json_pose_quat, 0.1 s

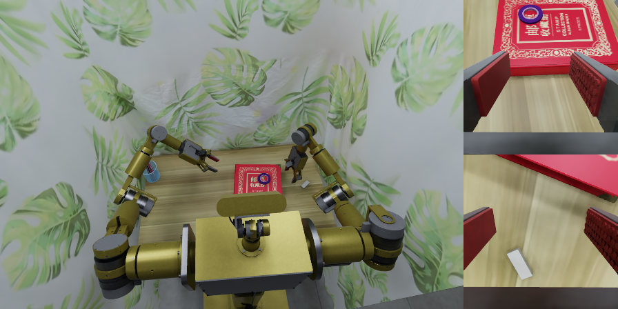R 485 -290 87, -10 12 -99, 97 23 -7, 76. L 512 105 210, -13 -73 -67, -98 18 0, 53. Camera -193 46 1306, 57 -2 -82, -7 -100 -3
{"right": {"position": [0.485, -0.290, 0.087], "rotation": [0.076, -0.620, -0.781, -0.014], "gripper": 0.076}, "left": {"position": [0.512, 0.105, 0.210], "rotation": [0.309, 0.586, -0.703, 0.261], "gripper": 0.053}}

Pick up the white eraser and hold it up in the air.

{"right": {"position": [0.484, -0.301, 0.085], "rotation": [0.075, -0.599, -0.797, -0.008], "gripper": 0.075}, "left": {"rotation": [0.309, 0.585, -0.703, 0.261], "gripper": 0.055}}
